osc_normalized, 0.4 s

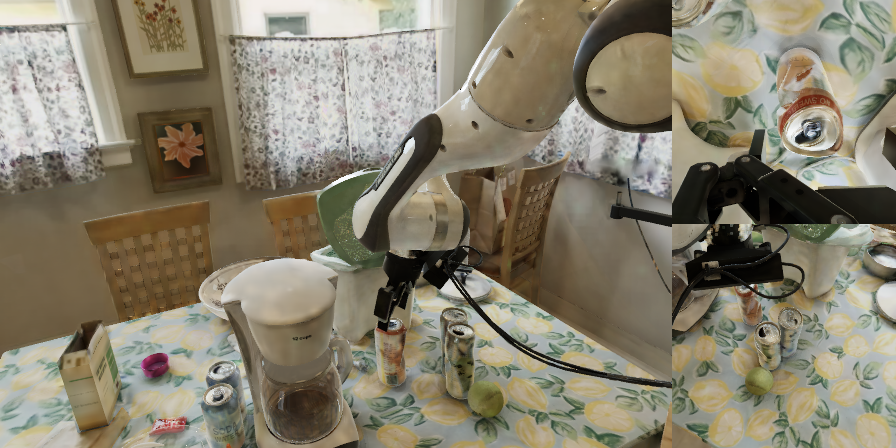R 595 -73 165, 18 4 -98, -17 99 1, 86. Camera 153 554 679, 63 -68 -36, -75 -66 -6

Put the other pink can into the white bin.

[0.004, -0.002, -0.061, 0.000, 0.000, 0.000, -0.92]
